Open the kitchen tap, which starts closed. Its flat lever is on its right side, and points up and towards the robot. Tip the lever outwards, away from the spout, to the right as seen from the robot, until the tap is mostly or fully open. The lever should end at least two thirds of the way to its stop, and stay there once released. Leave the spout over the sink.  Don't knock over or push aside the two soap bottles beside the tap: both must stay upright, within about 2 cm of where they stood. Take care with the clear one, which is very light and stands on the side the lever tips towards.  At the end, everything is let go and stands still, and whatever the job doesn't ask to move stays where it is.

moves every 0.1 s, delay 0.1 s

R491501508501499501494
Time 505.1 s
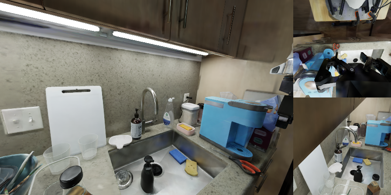C513 R620543330494600501412495453088e657454216

R481502516503499502494
R470504526505498503487
R463505532505498503491
R463505532504499503493
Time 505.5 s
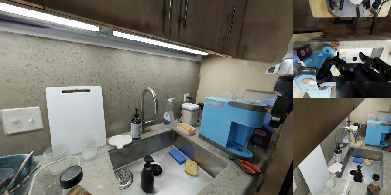C513 R616544333492600504413495451076e657453218

R462505534504499503489
R461504536505499503489
R460504538505499503490
R458504538505499503489
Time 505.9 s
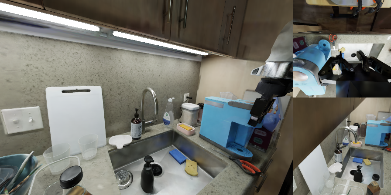C513 R606546342489599510415495448062e654449227

R458505539505499503490
R458505539505499504493
R458506540505499504490
R458506540506499504490
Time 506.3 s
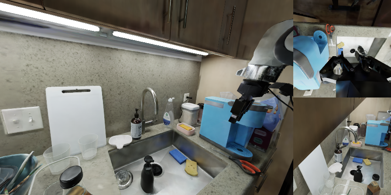C513 R595548351485598515416496446051e649446238

R459506540506498503492
R458507540506498503489
R458507540505498504489
R458508540505498504493
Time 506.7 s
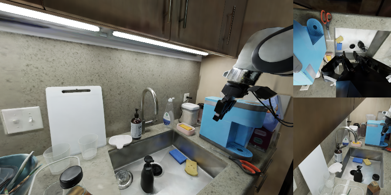C513 R584550361482596521417496445034e643444248

R459508541506497504490
R459509542506497503490
R459509541506497503490
R459510542506497503490
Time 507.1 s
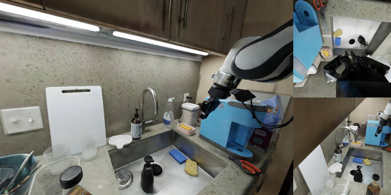C513 R574552371478594525418496443020e636445258

R458510542507497504490
R459510542507496504493
R459511542507496504490
R459511542507497504490
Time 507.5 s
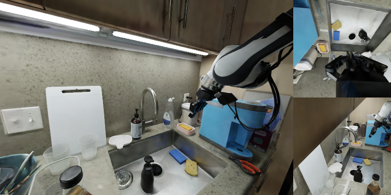C513 R563555381474592530419497441008e627447267

R460511542507497504493
R459512542507497503500
R460513543507497503500
R460514543507497504500
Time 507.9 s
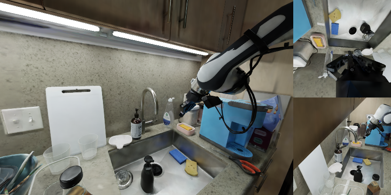C513 R553559391470589535421497439000e619451276

R462514542507497504500
R467513540507497504500
R472511536506498503500
R477508531505498503500
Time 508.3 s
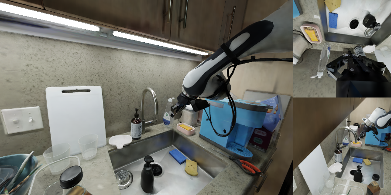C513 R543564400467586539422498437000e612457285

R483504524504498502500
R485502521504498502500
R487501519504499502500
R487500517504499503500
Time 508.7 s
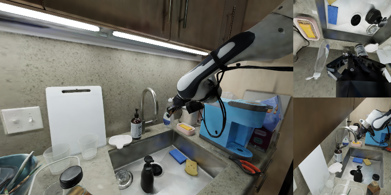C513 R539566405466585540423499436000e609461289

R488501516503499502500
R489501515503499502500
R490501515503499502500
R490501515503499502500
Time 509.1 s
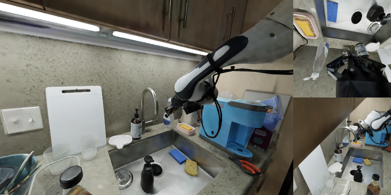C513 R537567408465584541423500436000e607463292

R491500513503499502500
R493499511503499502500
R494498509503499502500
R495497508
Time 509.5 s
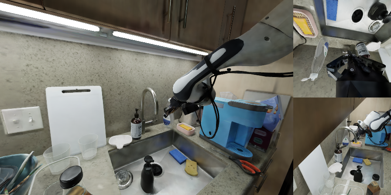C513 R535568409464583542424500435000e607464293

R496497507
R496496507
R497497506
R498499504
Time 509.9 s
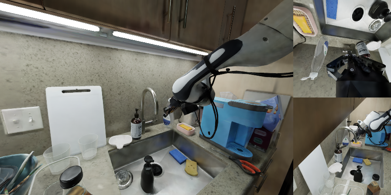C513 R535568410463582543424500435000e607464294

R499500502
hold
hold
hold
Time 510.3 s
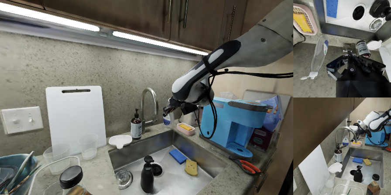C513 R534568411462582544424500435000e606465295

hold
R488508502
R476517505
R472521506
R469528513
R469531519
R476527521
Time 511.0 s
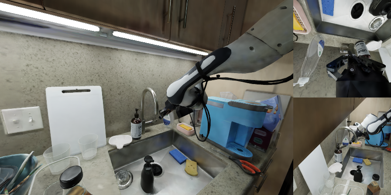C513 R527573412461582543425499434000e602470298

R479525526
R482522530
R487515524
R492512522
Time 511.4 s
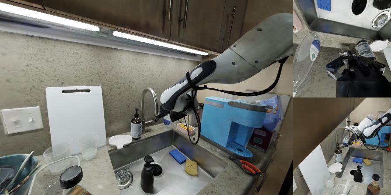C513 R521581418461581543425499434000e598479303

R497510520
R504507520
R510506519
R511504515498500497500
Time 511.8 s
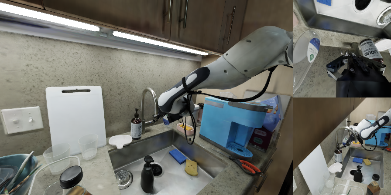C513 R520584423461580545424499435000e596484306

R512504514498500497500
R511504513498500497500
R511504512
R510504511
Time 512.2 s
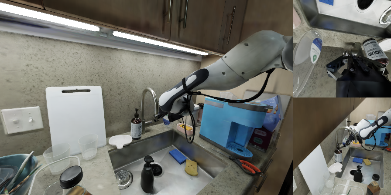C513 R522585427461581544424499435000e597486308

R509504511
R508504511
R508505512
R508505511
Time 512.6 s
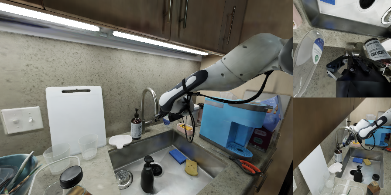C513 R523586429462581545423499436000e597488309

R507504509
R506503506
R505502504
R505502503499498498500
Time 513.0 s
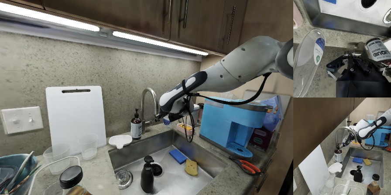C513 R524586430462581545423499436000e597489310

R504501503
R504501503
R503501502
R502501500
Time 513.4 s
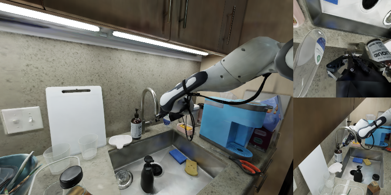C513 R524587431462582543424500435000e598489311

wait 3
R503492494
R507483489
R516470477500501500519
R525458464500501500519
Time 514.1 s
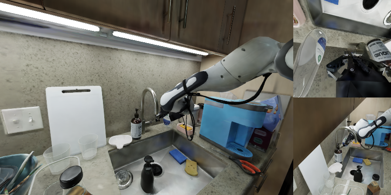C513 R525586431462582543424500435002e598488310

R532449453500500500540
R537445445500500500540
R534450443500500500540
R530456442500499500540
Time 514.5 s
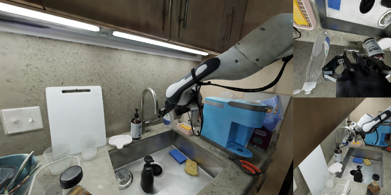C513 R532573425463582544424500435037e603476304

R521471453500499500540
R513484464500500500537
R507493475500500500528
R503497482501500500518
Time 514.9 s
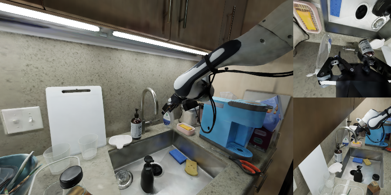C513 R538565416463582543424500435075e609465296

R501498485501500501508
R500496487
R499495488
R499495491
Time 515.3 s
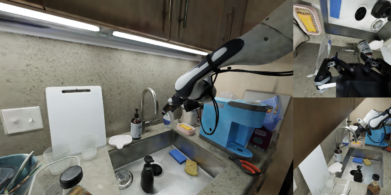C513 R539565414463582543424500435088e609464295

R500497495
R500499498
hold
R500501502
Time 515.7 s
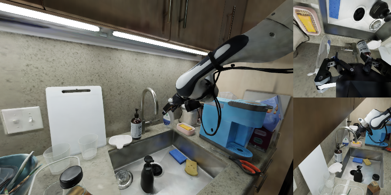C513 R539564411463582543424500435088e610462293

R499501503
R499501503
R499501503
R499501503
R499501503
R499501503
R499501503
R499501503
R499501503
R499501503
R499501503
R499501502
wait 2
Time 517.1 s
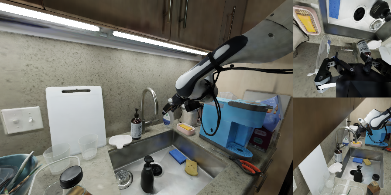C513 R538564412462582544424500435088e610463293

hold
hold
hold
hold
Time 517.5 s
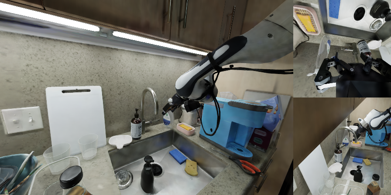C513 R538564412462582544424500435088e610463294

done
